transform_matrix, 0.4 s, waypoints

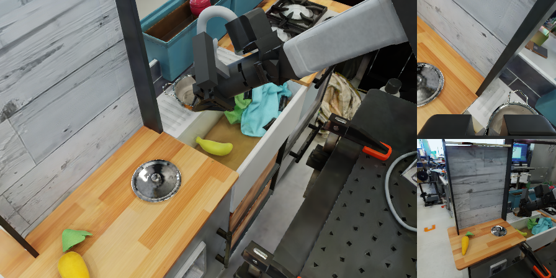R 623 -85 71, 72 41 -56, 64 -70 31, 5. Camera 299 310 603, 37 -50 -78, -80 -60 0
matrix: 0.271 0.642 0.717 0.623 0.581 -0.703 0.411 -0.085 0.768 0.305 -0.563 0.071; gripper: 0.005

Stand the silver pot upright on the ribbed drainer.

matrix: 0.275 0.682 0.677 0.639 0.586 -0.677 0.444 -0.070 0.762 0.275 -0.586 0.043; gripper: 0.000
